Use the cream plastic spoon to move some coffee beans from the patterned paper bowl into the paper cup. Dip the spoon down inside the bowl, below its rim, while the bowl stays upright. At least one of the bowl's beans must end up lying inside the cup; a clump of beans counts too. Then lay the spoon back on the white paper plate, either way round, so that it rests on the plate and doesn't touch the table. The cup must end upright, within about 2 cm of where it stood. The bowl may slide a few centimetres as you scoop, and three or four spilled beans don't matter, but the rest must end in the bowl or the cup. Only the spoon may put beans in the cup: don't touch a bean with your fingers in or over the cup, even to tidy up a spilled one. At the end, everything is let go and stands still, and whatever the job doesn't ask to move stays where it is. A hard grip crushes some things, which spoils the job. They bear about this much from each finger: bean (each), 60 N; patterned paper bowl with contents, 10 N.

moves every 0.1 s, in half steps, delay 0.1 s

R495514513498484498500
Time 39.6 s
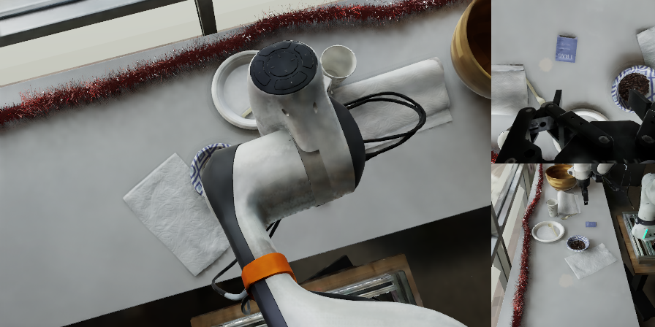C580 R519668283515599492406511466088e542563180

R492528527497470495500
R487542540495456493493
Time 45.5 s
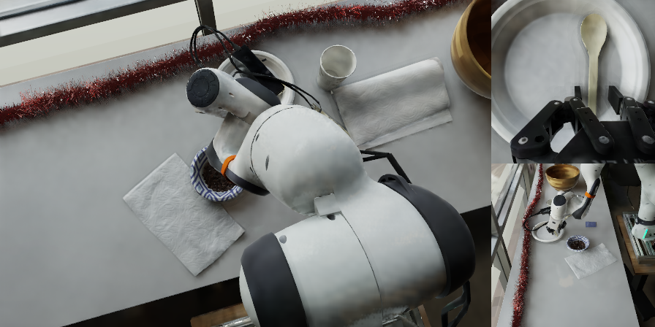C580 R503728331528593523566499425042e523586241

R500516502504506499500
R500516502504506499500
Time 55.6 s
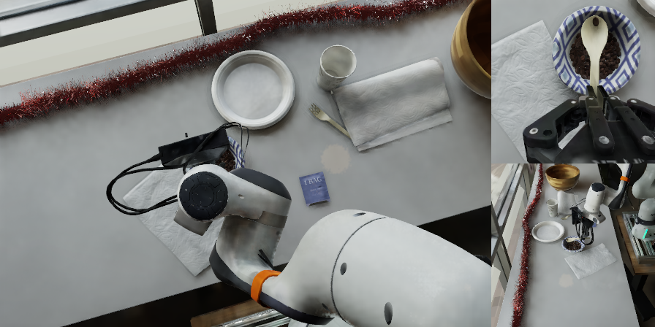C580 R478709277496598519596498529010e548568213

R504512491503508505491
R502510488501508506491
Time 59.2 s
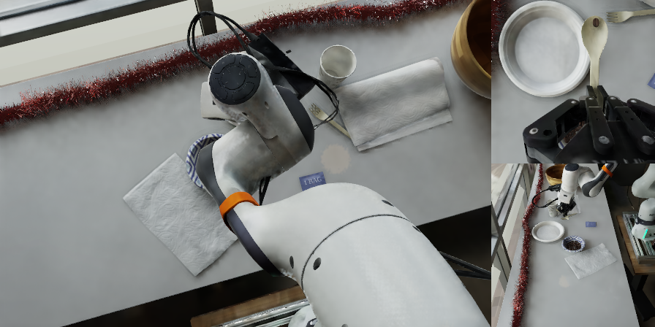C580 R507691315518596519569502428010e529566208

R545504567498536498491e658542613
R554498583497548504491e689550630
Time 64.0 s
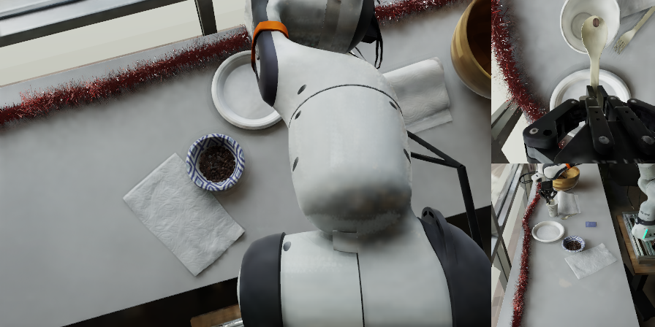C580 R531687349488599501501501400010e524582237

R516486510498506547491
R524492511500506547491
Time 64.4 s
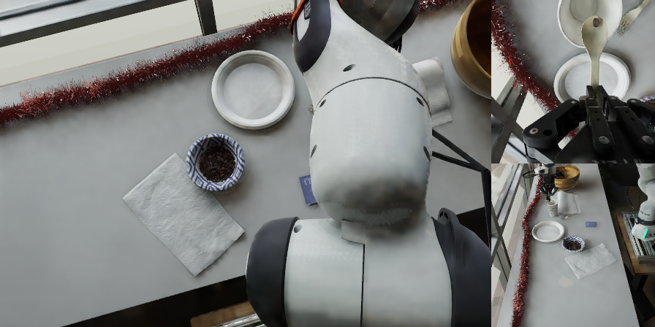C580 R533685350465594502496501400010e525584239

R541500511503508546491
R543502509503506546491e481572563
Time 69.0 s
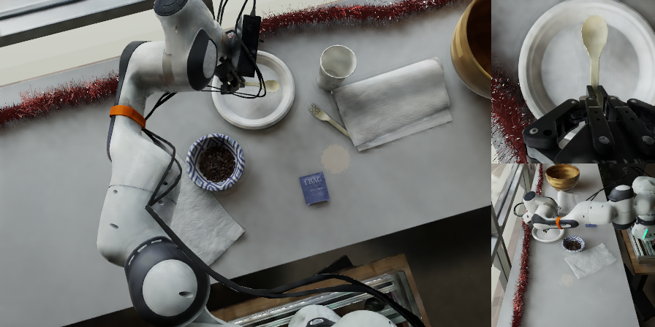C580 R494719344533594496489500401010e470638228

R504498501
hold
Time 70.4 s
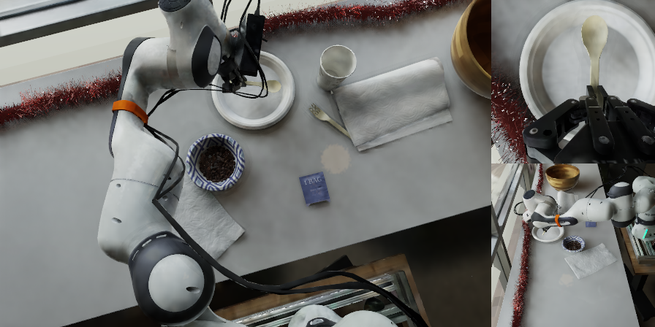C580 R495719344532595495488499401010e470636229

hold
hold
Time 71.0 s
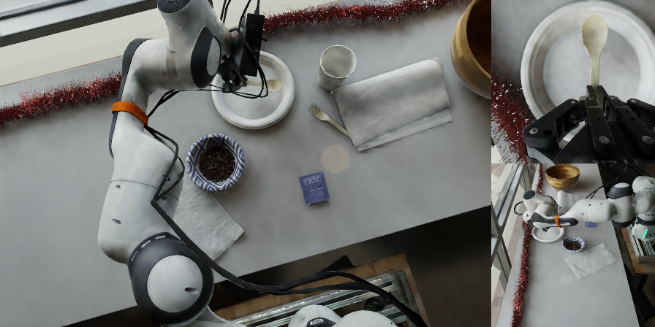C580 R495719345533594496488500401010e470637229

hold
R498518498
R499536496
R498546498
R496554499
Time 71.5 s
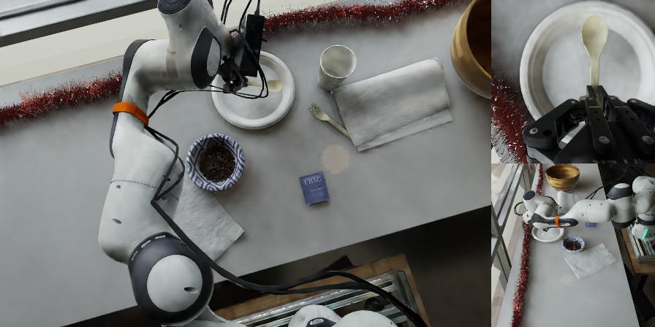C580 R496721344534594495488499401010e470638229

R493550503e505502507
R491542504503502505491e506494509
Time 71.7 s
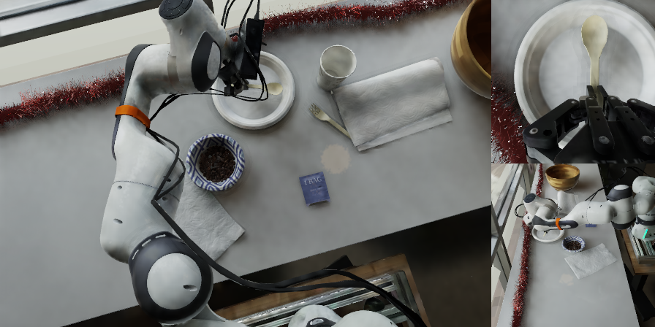C580 R496725344535594496489500401010e470640229

R491530504501502506491
R493520503501502506491
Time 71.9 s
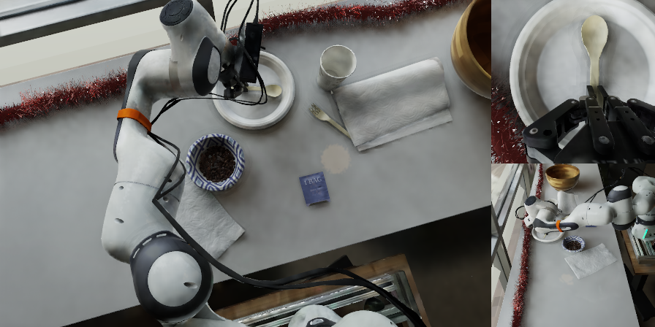C580 R496727344535594496489500401010e470640229

R493514503499502506491
R493514503499502506491
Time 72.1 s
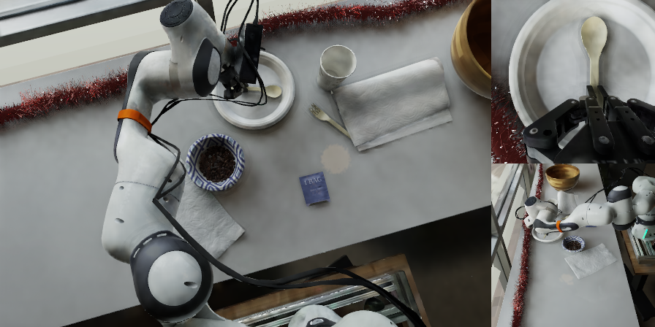C580 R496727344535594497489501401010e470640229

R493514503499502506533
R493514503499502506533
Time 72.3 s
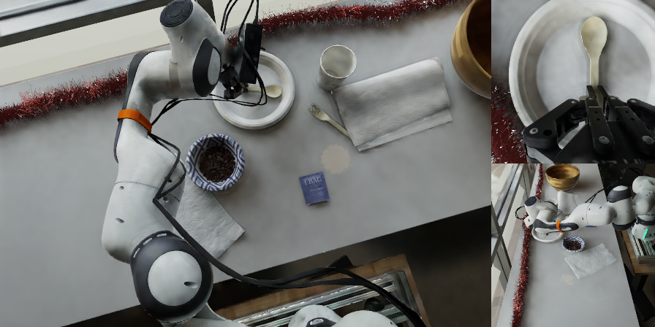C580 R496727344535594497489501401011e470640229

R493514503499502506531
R493514494496502507521
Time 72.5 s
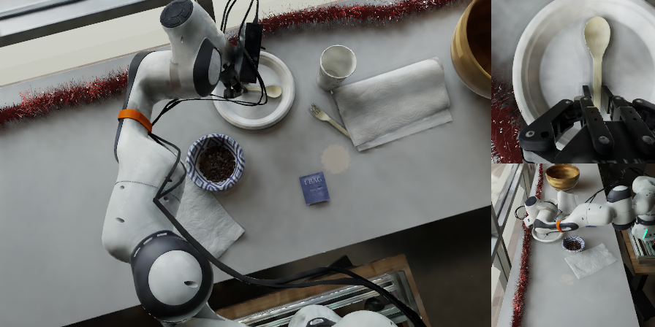C580 R496727345535594498489502401030e470640229

R492512490494502507512
R490510490495502505500
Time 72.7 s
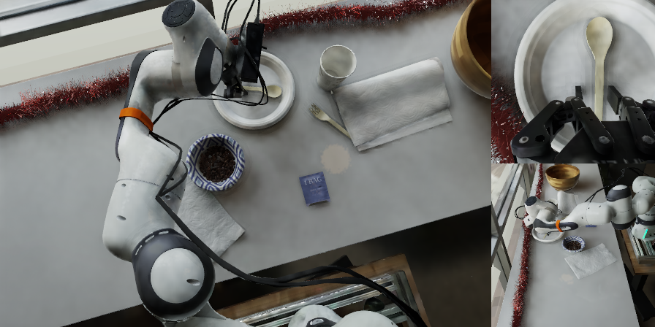C580 R496728345534594498488502401042e470640230

R490510490495502503500
R490510490
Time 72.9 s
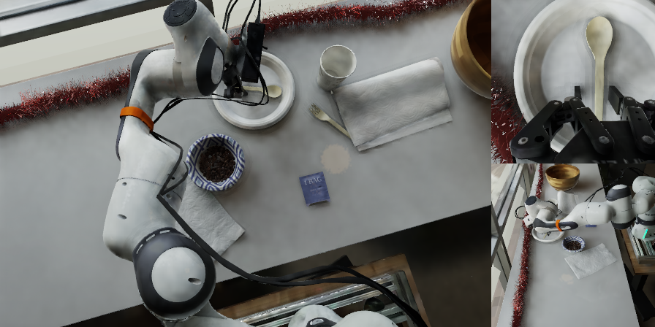C580 R496728345534594498488502401042e471639230

R490510490
R490510490
R490510490
R490510490
R490510490
R490496490
R490484490
R490438490495502503509
R490392490495502503509
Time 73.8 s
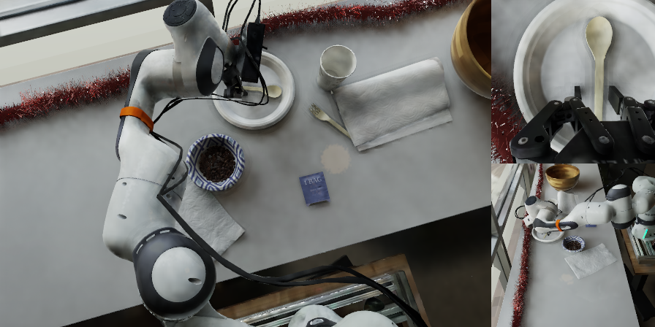C580 R496727345534594498488502401045e471638230

R490350490495502503524
R486324487495502505517
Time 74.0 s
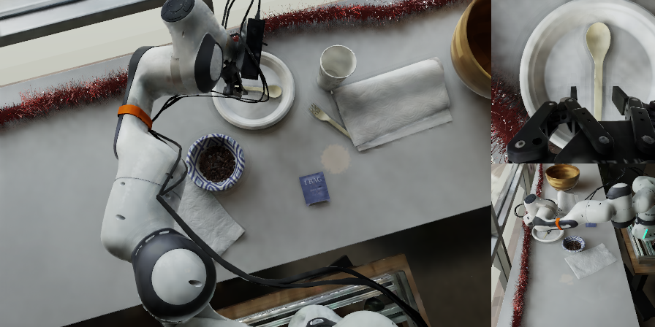C580 R497719346535594498488502401054e471635229

R487338485494502507533e511408486
R487360483494500507523e515418489
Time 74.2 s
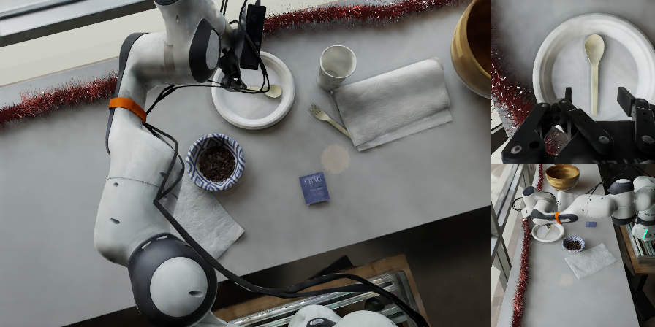C580 R496706346534594498487503401072e471629229

R490410481493500505516
R492450482493498503506
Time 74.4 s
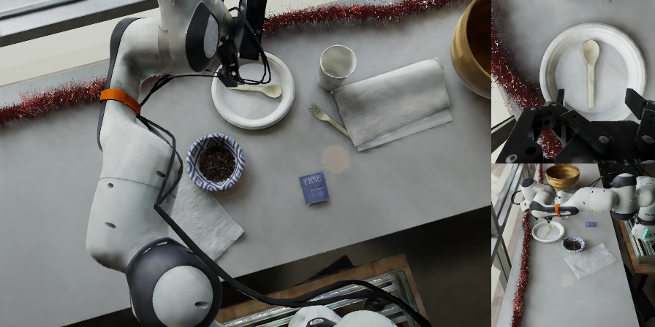C580 R496698346533595498487503401088e472624228

R493476484494498501500
R495488485494498499500
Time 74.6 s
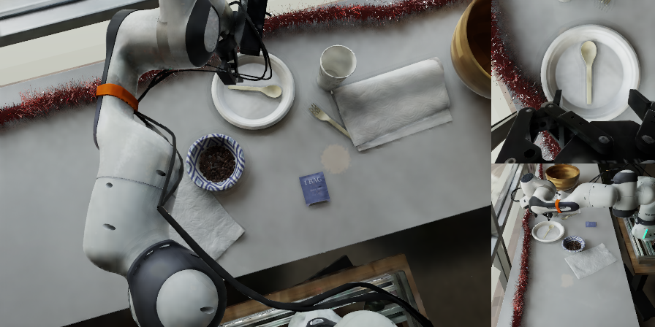C580 R495696346532595498487502401088e473623228

R497490485494498499500
R497490485494498499500
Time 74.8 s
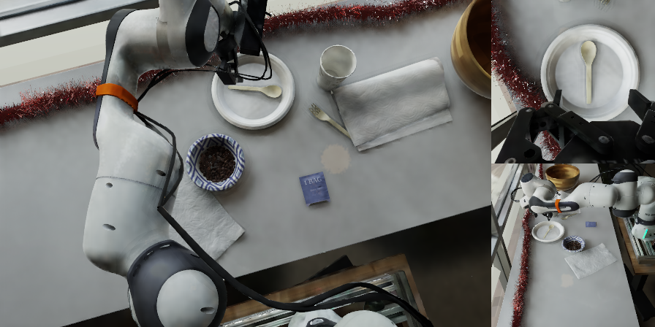C580 R495697345532595497487502401088e473622228

R496490489
R497488495
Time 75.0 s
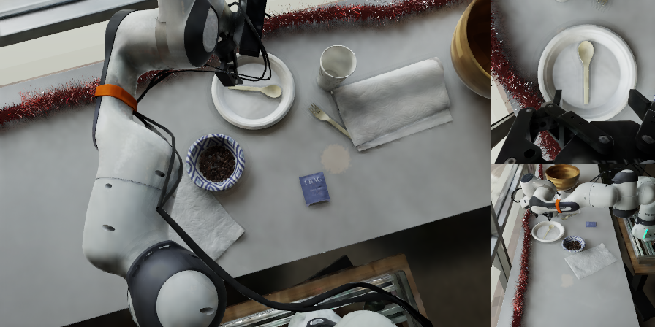C580 R495696344532595496487500401088e473622227

R500490500
R502492502
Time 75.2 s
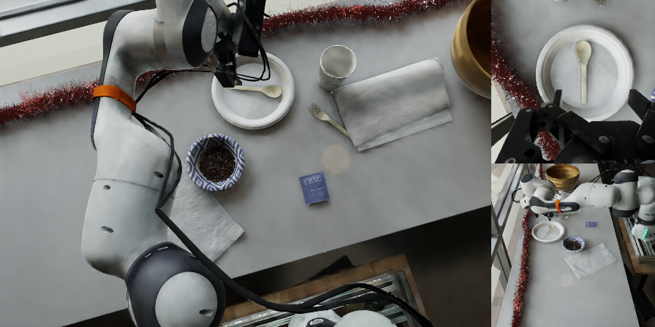C580 R495696344532595496487500401088e473622227

R502496502
hold
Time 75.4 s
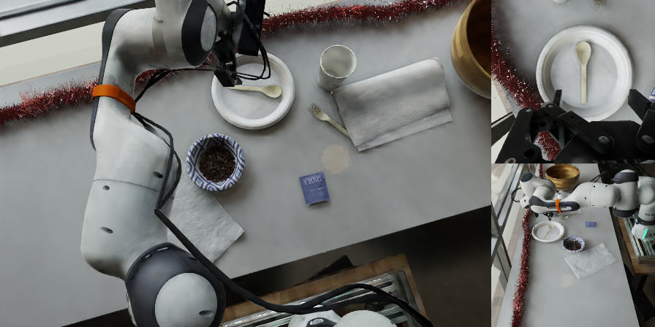C580 R495695344532595496488500401088e473622227

hold
hold
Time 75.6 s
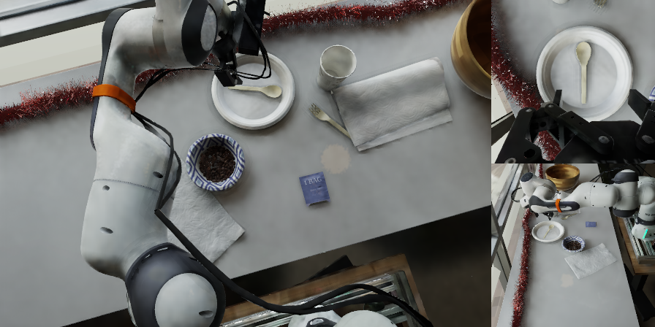C580 R495695344532595496488500401088e473622227

hold
hold
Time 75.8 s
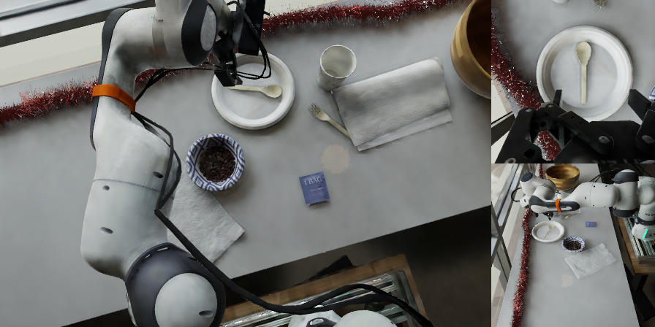C580 R495695344532595496488500401088e473622227

hold
hold
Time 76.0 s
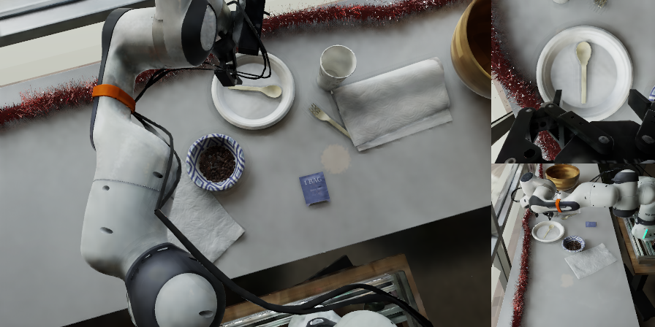C580 R495695344532595496488500401088e473622227

hold
hold
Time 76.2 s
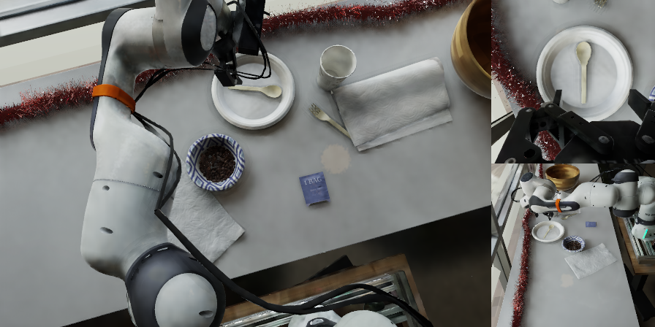C580 R495695344532595496488500401088e473622227

hold
hold
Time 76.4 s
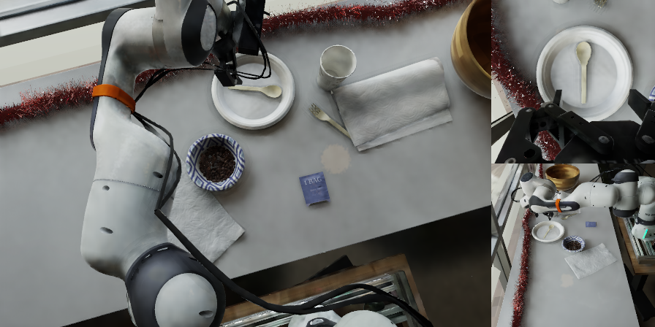C580 R495695344532595496488500401088e473622227

hold
hold
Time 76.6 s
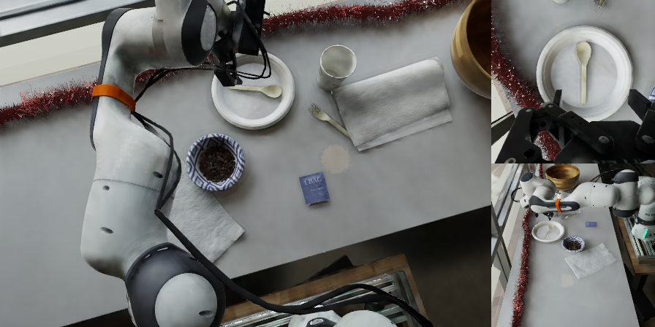C580 R495695344532595496488500401088e473622227

done
